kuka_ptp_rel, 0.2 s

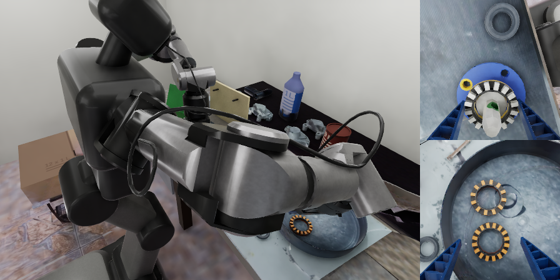R joints -48 -108 64 -90 44 -56 13, 341 -430 68, 21 37 -91, 87 -50 -1, 75. L joints -93 39 -78 -119 -92 -70 -80, 236 -24 43, -6 -19 -98, -94 34 0, 64. Camera -111 -650 659, 42 67 -62, 84 -54 0

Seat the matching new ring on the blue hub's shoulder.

R: GRIP(76.1)
L: PTP_REL {A1 0.33, A2 -0.19, A3 -0.48, A4 -0.02, A5 -0.69, A6 0.38, A7 -0.13}
L: GRIP(52.7)
